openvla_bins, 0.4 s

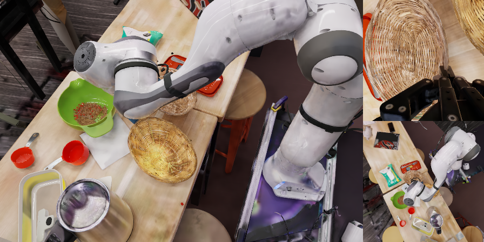R -99 -61 937, 33 23 91, -68 73 6, 4. Camera 848, -1 -52 -86

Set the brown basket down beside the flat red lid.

128 131 136 129 128 128 0
